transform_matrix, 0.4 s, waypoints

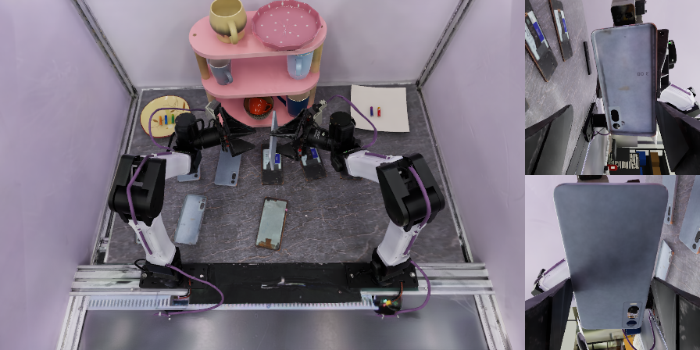R 355 -10 199, 34 93 -11, -4 -10 -99, 80. L 375 72 185, 33 -94 -7, -6 -10 99, 85. Camera -166 -2 989, 46 4 -89, 0 -100 -4
right matrix: 0.938 -0.043 0.344 0.355 -0.346 -0.098 0.933 -0.010 -0.006 -0.994 -0.107 0.199; gripper: 0.080
left matrix: 0.941 -0.057 0.332 0.375 0.326 -0.099 -0.940 0.072 0.087 0.993 -0.075 0.185; gripper: 0.085

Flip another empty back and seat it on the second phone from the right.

right matrix: 0.873 -0.184 0.451 0.388 -0.487 -0.312 0.816 0.018 -0.009 -0.932 -0.362 0.149; gripper: 0.067
left matrix: 0.858 -0.087 0.506 0.408 0.468 -0.273 -0.841 0.120 0.211 0.958 -0.193 0.166
